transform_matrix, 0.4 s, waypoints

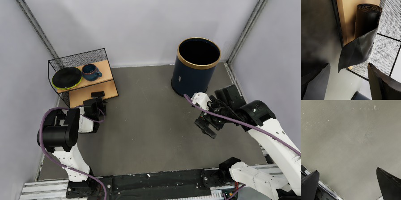R 193 -226 211, 40 30 -86, 77 -62 15, 88. L 443 288 37, 85 16 -50, 50 8 86, 60. Camera -98 39 858, 55 -4 -84, -7 -100 0
right matrix: 0.488 0.775 0.402 0.193 0.728 -0.615 0.302 -0.226 0.481 0.145 -0.864 0.211; gripper: 0.088
left matrix: -0.175 0.498 0.849 0.443 0.984 0.081 0.156 0.288 0.009 0.864 -0.504 0.037; gripper: 0.060

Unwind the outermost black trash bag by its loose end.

left matrix: -0.192 0.486 0.853 0.464 0.981 0.088 0.170 0.296 0.008 0.869 -0.494 0.041
